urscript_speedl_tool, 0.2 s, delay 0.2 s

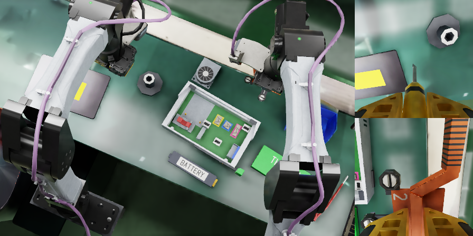R 202 936 325, -6 99 11, 44 -7 90, 10. L -137 919 348, 1 100 0, 85 -1 -52, 19. Camera 1064, 0 97 24, 100 0 0

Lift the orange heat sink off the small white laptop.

speedl(in_tool([-0.008, -0.009, 0.081, 0.04, -0.01, -0.01]), a=5) # right
rq_move(254) # right
speedl(in_tool([0.000, 0.000, 0.000, 0.00, 0.00, 0.00]), a=5) # left
rq_move(241) # left
